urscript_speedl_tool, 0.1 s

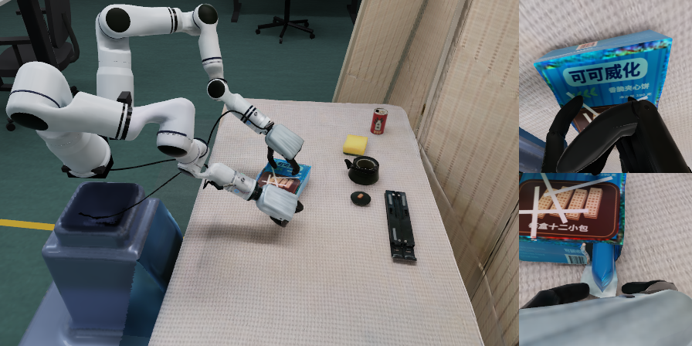R 74 826 880, 21 75 63, 95 1 -32, 34, tips -11 95 124, -22 124 148, -28 76 93, -40 83 74, -56 82 64. L 79 792 1033, -12 97 -19, 85 0 -52, 55, tips 25 85 130, 39 129 146, 35 79 83, 45 82 66, 66 81 64. Camera 854, 0 62 79, 100 0 0

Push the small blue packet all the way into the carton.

speedl(in_tool([-0.025, 0.003, 0.000, -0.02, -0.04, -0.01]), a=5) # right
rq_move(156) # right
set_thumb([0.000, 0.000, 0.000]) # right
set_index([0.000, 0.000, 0.000]) # right
set_middle([0.000, 0.000, 0.000]) # right
set_ring([0.000, 0.000, 0.000]) # right
set_little([0.000, 0.000, 0.000]) # right
speedl(in_tool([0.000, 0.000, 0.000, 0.00, 0.00, 0.00]), a=5) # left
rq_move(103) # left
set_thumb([0.000, 0.000, 0.000]) # left
set_index([0.000, 0.000, 0.000]) # left
set_middle([0.000, 0.000, 0.000]) # left
set_ring([0.000, 0.000, 0.000]) # left
set_little([0.000, 0.000, 0.000]) # left
